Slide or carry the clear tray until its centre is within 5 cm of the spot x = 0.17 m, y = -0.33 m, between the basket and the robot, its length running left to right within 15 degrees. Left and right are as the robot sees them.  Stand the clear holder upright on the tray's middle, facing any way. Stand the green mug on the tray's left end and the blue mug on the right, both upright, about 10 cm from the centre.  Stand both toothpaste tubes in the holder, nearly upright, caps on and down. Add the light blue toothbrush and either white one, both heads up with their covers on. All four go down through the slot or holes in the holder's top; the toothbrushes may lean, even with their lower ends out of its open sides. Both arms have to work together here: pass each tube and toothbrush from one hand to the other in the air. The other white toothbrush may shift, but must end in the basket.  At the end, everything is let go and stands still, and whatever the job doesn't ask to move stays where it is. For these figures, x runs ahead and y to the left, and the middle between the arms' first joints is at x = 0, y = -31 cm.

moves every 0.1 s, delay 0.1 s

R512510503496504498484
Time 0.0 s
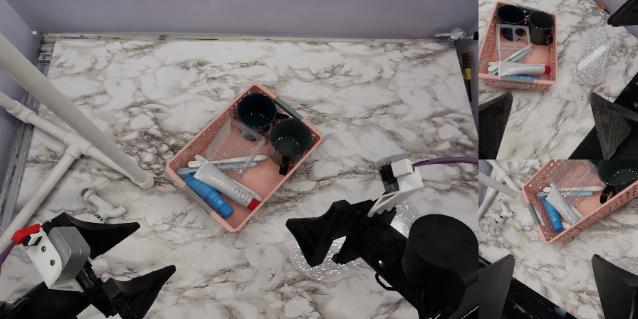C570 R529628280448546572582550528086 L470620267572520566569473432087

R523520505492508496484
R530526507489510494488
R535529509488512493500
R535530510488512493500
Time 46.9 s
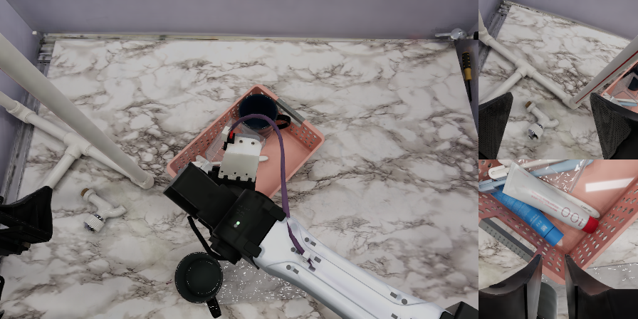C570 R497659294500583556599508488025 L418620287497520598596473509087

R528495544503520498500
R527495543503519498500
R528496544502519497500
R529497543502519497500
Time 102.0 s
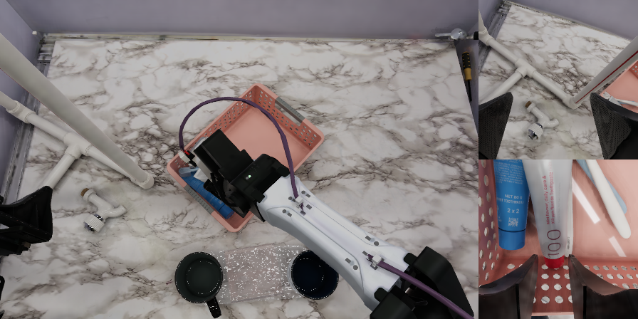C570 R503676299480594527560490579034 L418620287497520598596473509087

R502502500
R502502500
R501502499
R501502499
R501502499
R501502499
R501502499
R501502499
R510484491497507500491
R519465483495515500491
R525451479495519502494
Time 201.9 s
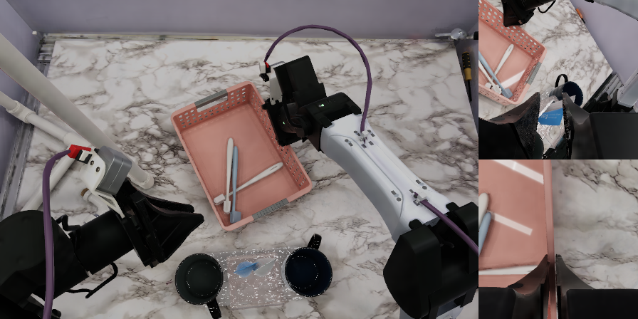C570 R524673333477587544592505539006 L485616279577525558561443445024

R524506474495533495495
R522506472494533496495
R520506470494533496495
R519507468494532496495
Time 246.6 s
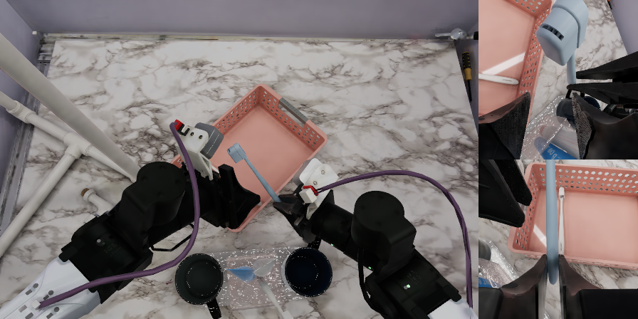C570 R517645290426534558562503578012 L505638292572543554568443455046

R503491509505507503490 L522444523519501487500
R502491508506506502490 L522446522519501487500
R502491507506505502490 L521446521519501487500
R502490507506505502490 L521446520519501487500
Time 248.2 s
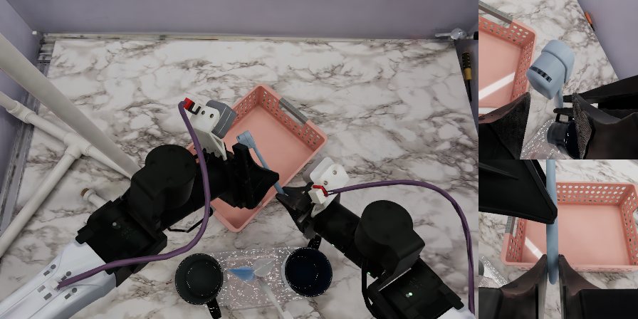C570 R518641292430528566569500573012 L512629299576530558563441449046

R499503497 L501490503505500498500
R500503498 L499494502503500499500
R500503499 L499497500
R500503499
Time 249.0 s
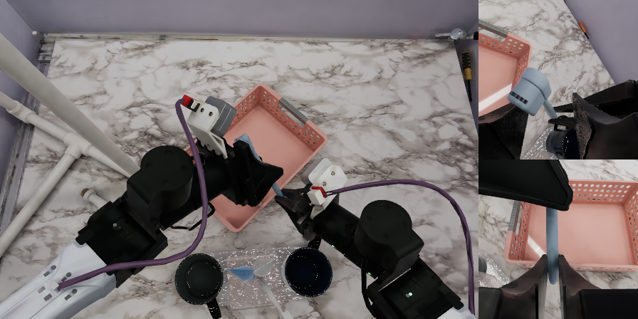C570 R518641291429528564568501574012 L513625300577525559561443445046

L499502499
L500503499
L500504500
L500504499
L499507500498500500460
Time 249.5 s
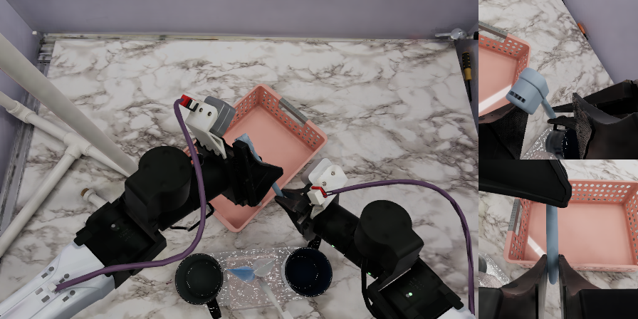C570 R518641291429528564568501574012 L513624300577524559560443445046

L500510499497501499460
L500510499497501499467
L502509498498501498493
L502509497498502498493
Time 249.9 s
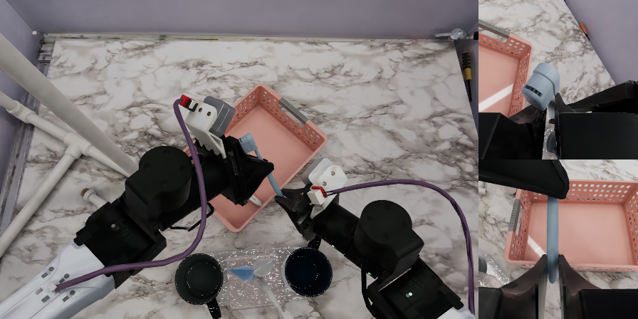C570 R518641291429528565568501574012 L513625300576525560561443445008

L502509497498502498493
L502507498498502499493
L502507498498502499493
L502506498
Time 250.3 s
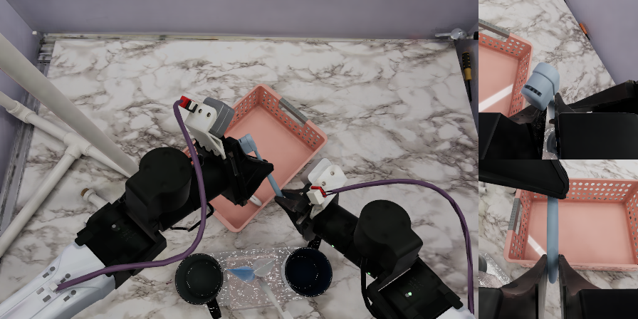C570 R518642291429529564568501574012 L513625300576524560561443445008

L502506498
R501498501 L502505498
R501497501 L502504498
R500497501 L502504498
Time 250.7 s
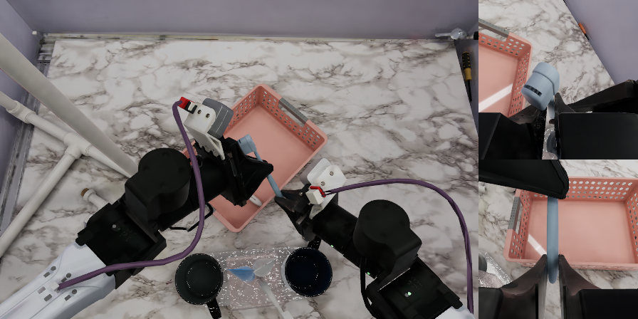C570 R518642291429530564568502574012 L513626300577524559560442445008

R500497501 L502504498
R500497501 L502504498
R500497501 L502504498
R500497501 L502504498
R500497501 L501504498
R500497501 L500503499
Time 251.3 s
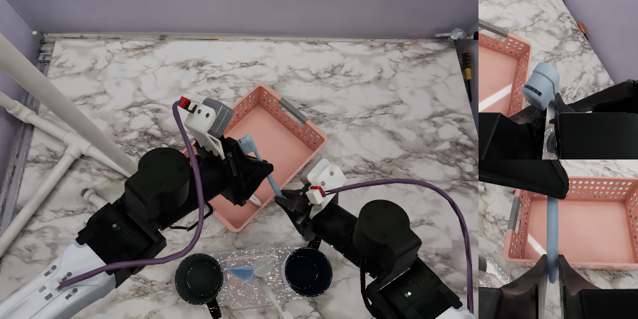C570 R518642291429530564568502574012 L513626300577524559560442445008

R500497500 L500503500
R500497501 L500503499
R500497500 L500503499
R500497500 L499503500
R499497500 L499503500
R499497500 L499502500
R499497500 L500502500
R500497500 L499502500
R500497501 L499502500
R500498500501499500516 L499502500
R499500498500499499516 L500502500
R505500491499498499514 L499502500
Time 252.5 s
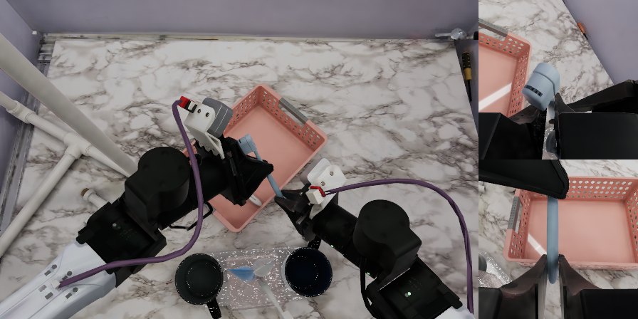C570 R518642291429529564568501574019 L513627300578525558559441446008

R511503483497497497500 L498497503
R524500478496497497500 L498492504504497499493
R535503474495497496500 L498490504505498499493
R535511478493498495500 L498490505505497499493
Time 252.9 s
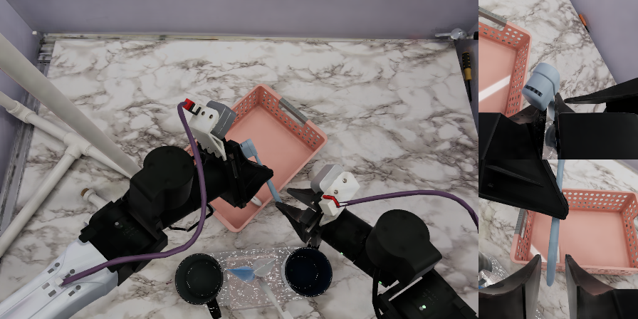C570 R520635289427523565566500575027 L513629299578528556560440447008

R536515482492498494500 L501489497507499499493
R535517486490497493500 L503487490508501500493
R541516489489497493500 L505486483510503501493
R530514489490497495500 L503484486509503500493
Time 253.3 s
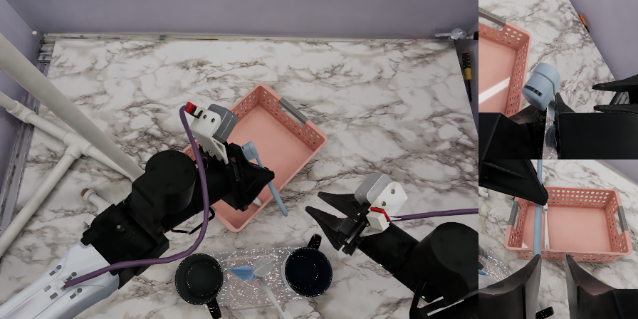C570 R533632286429522567568498573027 L514629297578527556560441445008

R517508488492495497500 L505481479512504501493
R507505488494495498500 L507481472515505502493
R507503491494496498500 L510481464517507504493
R507503495495498498500 L512479459519509504493
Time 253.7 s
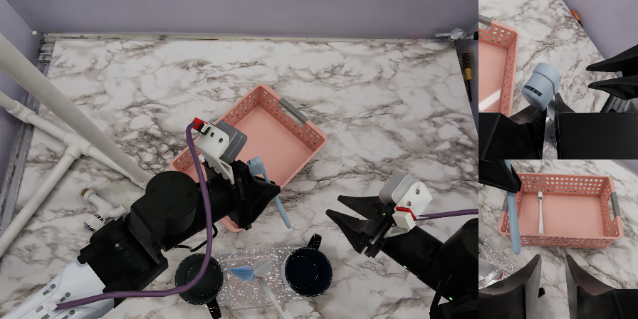C570 R540632285429525566568499573027 L516627289581524553557447437008

R505503496495499498500 L510477462520508504493
R501505495495499498500 L507481467519507505493
R501506495494499498500 L506485466519508505493
R501506495494499498500 L505487465519509505493
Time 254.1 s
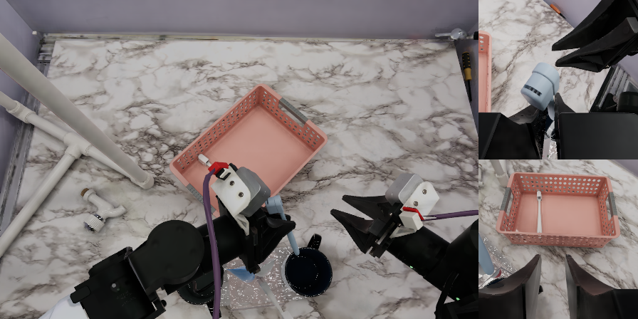C570 R541632285429524566568498573027 L521621275587518546549460423008

R501506496494499498500 L502492470517508504493
R501506496495499499500 L500493468518510504493
R501507497495499499500 L498495467520512504493
R501508498495500499500 L493499465522514504493
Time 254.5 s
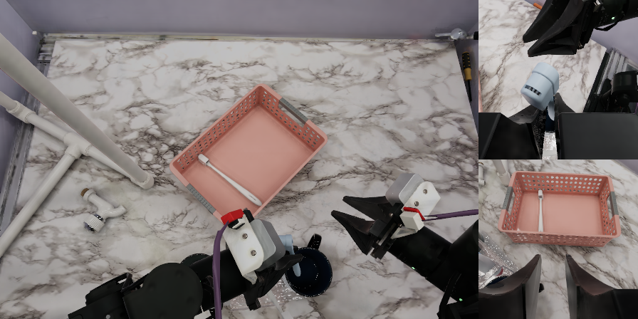C570 R541631284429526565567499574027 L522620263591516538541474412008

R501506499497500499500 L490501465524516504493
R500502500 L484506470525517504493
L481510472525518504493
L479514472524518505493
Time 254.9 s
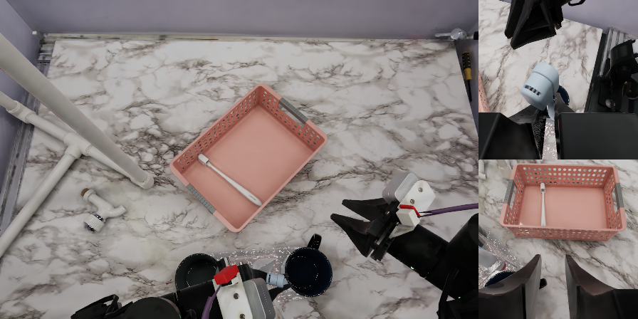C570 R541633283429529564567501574027 L517624253595514528529494404008

L479516472523518505493
L487509479518514503493
L488510480516514503493
L489511482514513504493
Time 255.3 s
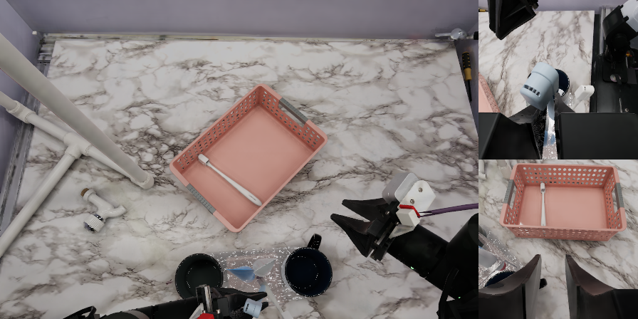C570 R541633283429529564567501574027 L510628247598513517515513402008

L487514482513512504493
L490510485510509503493
L492509487509508503493
L493511488508508504493
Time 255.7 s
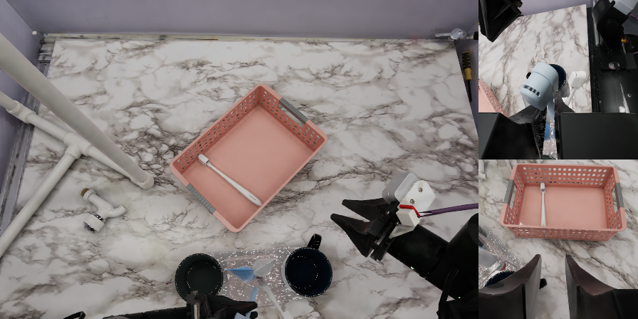C570 R541633283429529564567501574027 L507630243599512510507524403008

L493513489507507505493
L493512489506507505493
L493511490505507504493
L494511490505507504493
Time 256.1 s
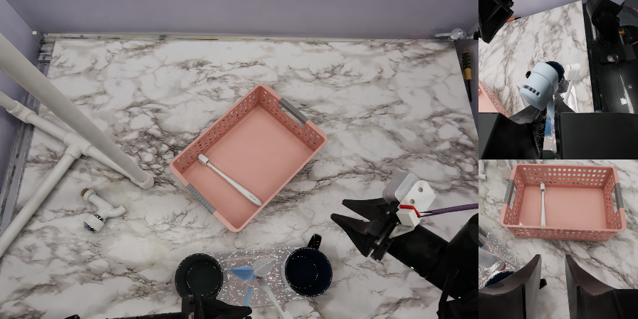C570 R541633283429529564567501574027 L505632241599513506502531405008

L493513489505506504493
L495511491504505504493
L497509494502504503493
L499507495501503503493
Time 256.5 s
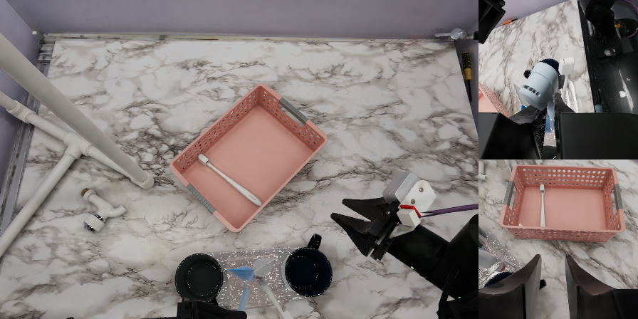C570 R541633284429529564567501574027 L503633239599514503498535406008

L499507496500503503493
L499507496500503503493
L499507497500502503493
L500506497
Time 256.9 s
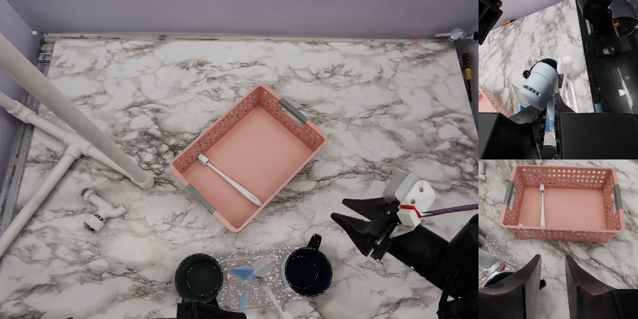C570 R541633284429529564567501574027 L503634239599515502496536407008

L500504498
L500503499
hold
hold
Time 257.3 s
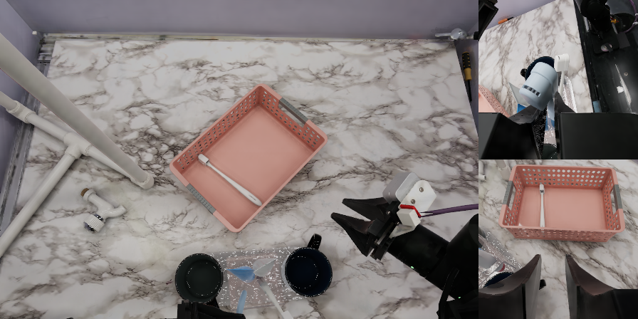C570 R541633284429529564567501574027 L502635238599516501495536407008

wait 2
L502502500497502499493
L504505500494503498493
L505509503492503497493
L506511506491502497493
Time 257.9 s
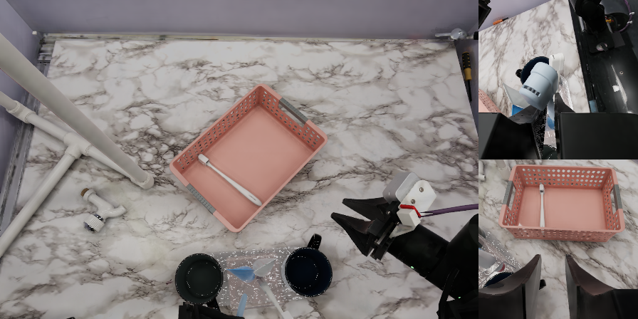C570 R541633284429529564567501574027 L503636237598517498492534406008

L506510510491501496493
L506508511492501495493
L505507511493501495493
L505507511494500495493
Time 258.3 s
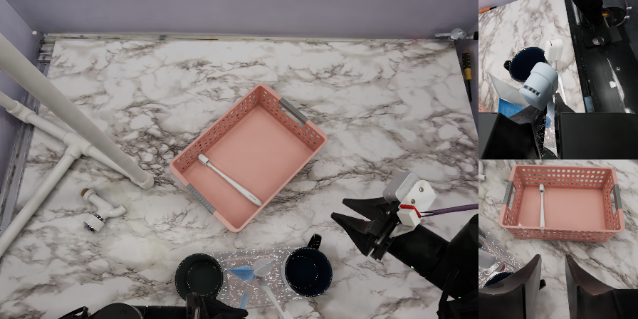C570 R541633284429529564567501574027 L504644240598519496491526404008

L505507510495500495493
L505508509497500495493
L504507508498500495493
L504507507498499496493
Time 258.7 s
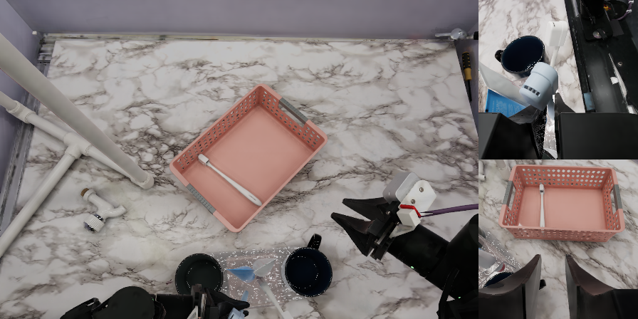C570 R541633284429529564567501574026 L504651242598520494490520402008

L503503507499499496493
L503497506499499496493
L502497506499499496493
L502498505499499497493
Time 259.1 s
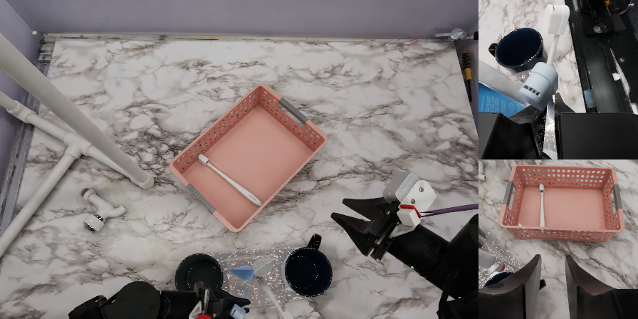C570 R541633284429529564567501574026 L505655243598520494490518402008

L501502505499499497493
L501503505498499498493
L500505505498498499493
L500507505497498500493
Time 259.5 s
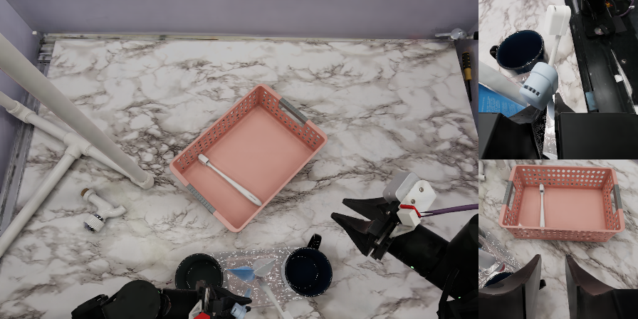C570 R541633284429529564567501574026 L506655244598518493490519402008

L499506504497498501493
L498506504496498501493
L497506503496498502493
L497506503496498502493
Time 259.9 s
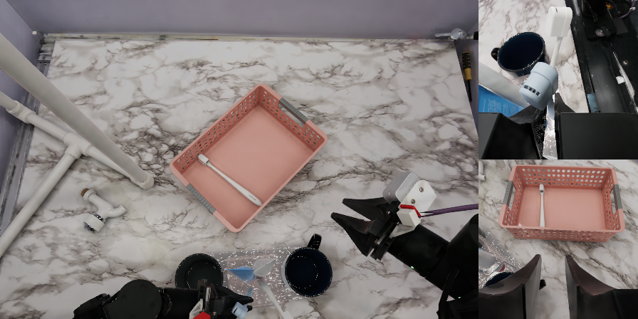C570 R541633284429529564567501574026 L506656244598517493490520403008

L497506503496498502493
L498506503497498502493
L498506502497498502493
L498506501498499502493
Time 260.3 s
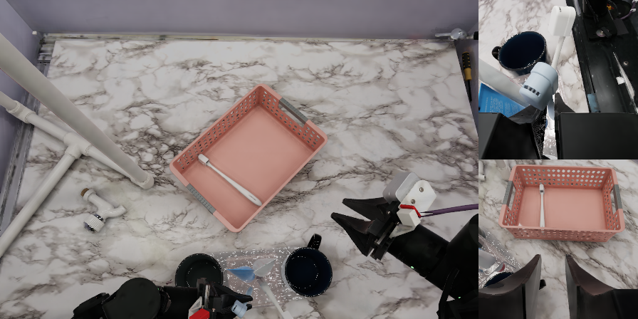C570 R541633284429529564567501574026 L506655244598517494490518402008

L498506500
L498506500
L498506500
L498506500
L498506500
L499506500
L499506500
L499505500
L499504500
L499503500
L499504500
L499503499
L499503499
L499503499
L499503499
L499503499
L499503499
L499502499
L499502499
hold
L499503500
L499503500499500501540
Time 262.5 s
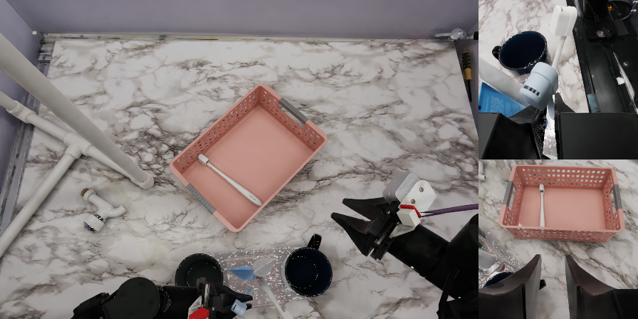C570 R541633284429529564567501574026 L506655245598517494491518402008

L499502500500500501540
L500499500500499499533
L509476505506500491500
L509473506506500491500
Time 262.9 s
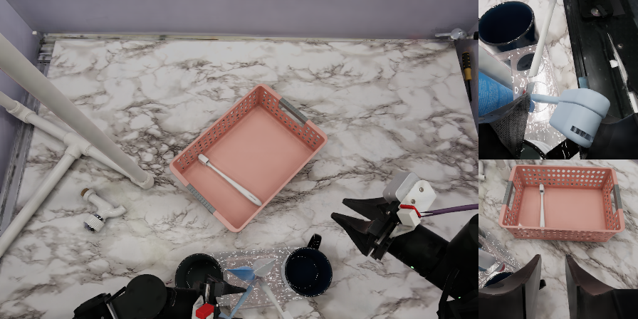C570 R541633284429529564567501574026 L503664243596526492489511401046

L509474506506500491500
L509474506506500491500
L509476505505500492500
L508479504505500493500
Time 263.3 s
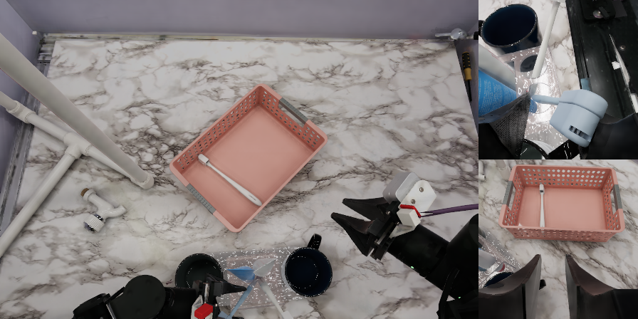C570 R541633284429529564567501574026 L503662244597525494491512401046

L504485501503501495500
L499493498501501498500
L490497493498502502500
L482499489497502504500
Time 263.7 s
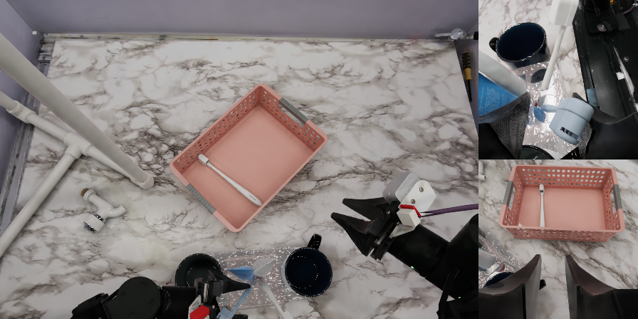C570 R541633284429529564567501574026 L505657245598519495492517402046

L476498487496503505500
L473500486495504506500
L471501486493505508500
L471501486492506510500
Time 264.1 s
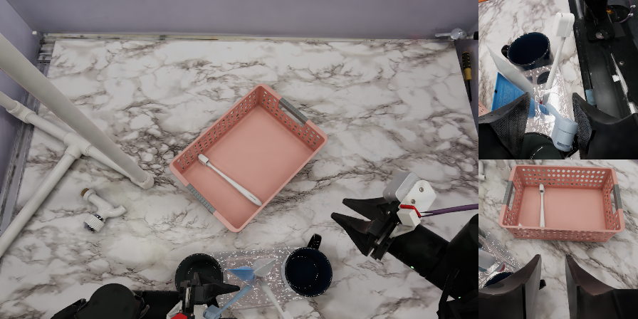C570 R541633284429529564567501574026 L499650244599516496494518402046

L472489488493506509500
L474481489494507507500
L475476492494507507500
L476474495494508506500
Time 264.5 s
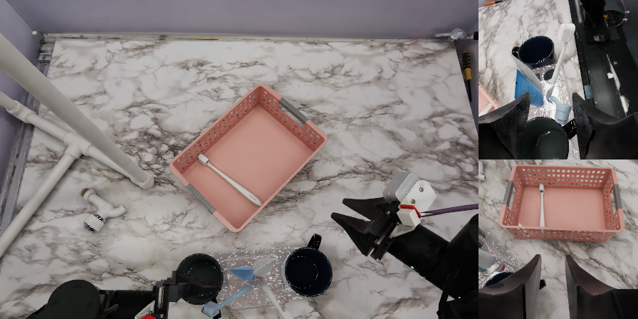C570 R541633284429529564567501574026 L492639245599515497494519402046

L479470506495505506500
L482465514497503504500
L489481508496503504500
L495500499494505504500
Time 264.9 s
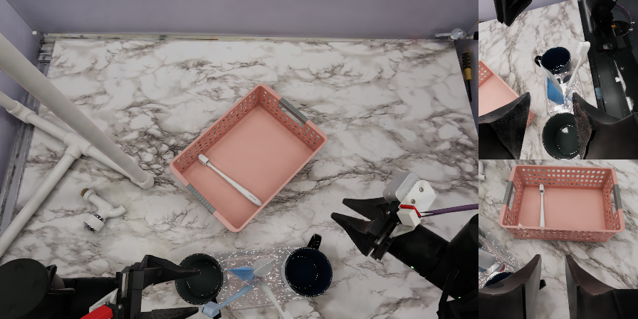C570 R541633284429529564567501574026 L486622251599514501497523403046

L499517490492506505500
L499518489493506504500
L500516491494505504500
L500515492494505503500
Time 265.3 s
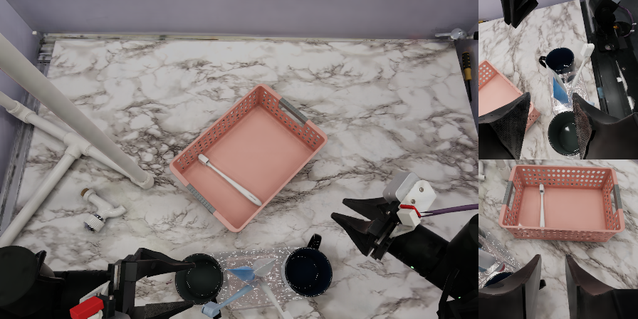C570 R541633284429529564567501574026 L485620252599515500496522403046

L501514493495504503500
L500511496496503502500
L500509498497501502500
L500506499
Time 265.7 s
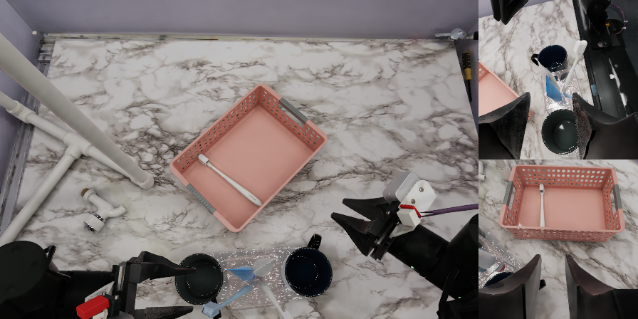C570 R541633284429529564567501574026 L485622250598517496493519402046

L500505499
L500503500
hold
hold
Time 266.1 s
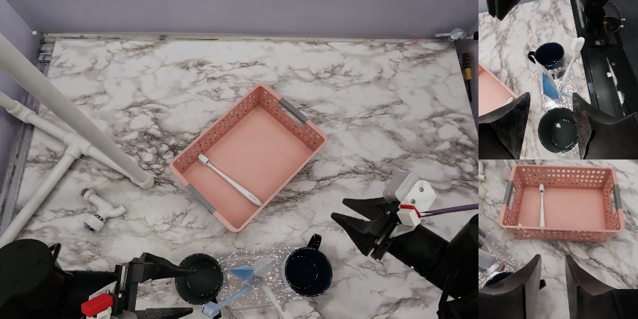C570 R541633284429529564567501574026 L484624250598518495492517402046

hold
hold
L500499502
L500499502
L500499502
L500499502
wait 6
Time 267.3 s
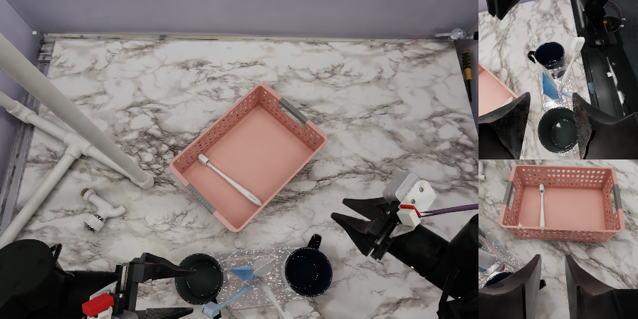C570 R541633284429529564567501574026 L484624250598519495492517402046

hold
hold
hold
hold
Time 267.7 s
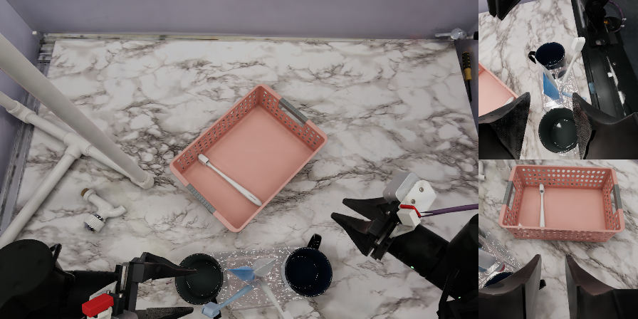C570 R541633284429529564567501574026 L484624250598518496492517402046

hold
hold
hold
hold
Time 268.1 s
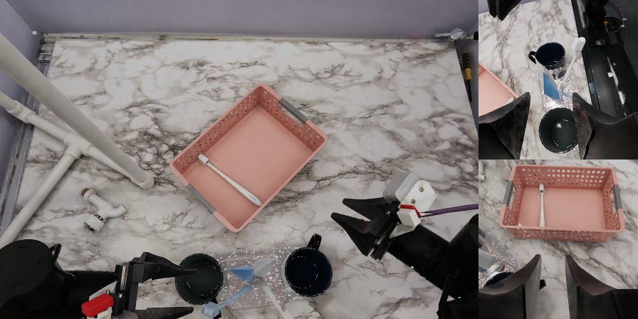C570 R541633284429529564567501574026 L485624250598518496492517402046

done
